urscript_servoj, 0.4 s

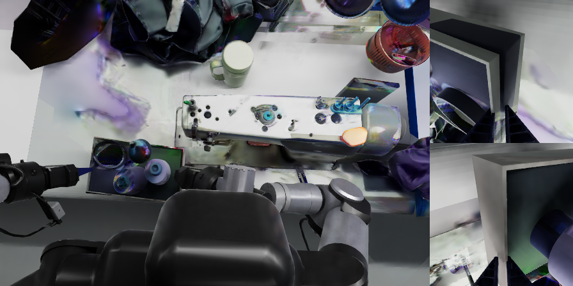R joints -41 -27 58 -136 152 -90 4, 242 75 138, 21 48 -85, 2 87 49, 10. L joints 30 58 30 -120 96 73 -91, 235 342 140, 24 -48 -84, 1 87 -49, 12. Camera 117 -19 1063, 22 1 -97, 5 -100 0
servoj([-0.7142, -0.4726, 1.0189, -2.3802, 2.6541, -1.5631, 0.0762]) # right
rq_move(230) # right
servoj([0.5283, 1.0060, 0.5150, -2.0933, 1.6761, 1.2827, -1.5950]) # left
rq_move(225) # left

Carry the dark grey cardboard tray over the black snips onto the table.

servoj([-0.9317, -0.3052, 1.0719, -2.0886, 2.6238, -1.4809, 0.1539]) # right
rq_move(255) # right
servoj([0.3048, 1.1198, 0.4333, -1.6919, 1.7762, 1.3779, -1.3880]) # left
rq_move(255) # left
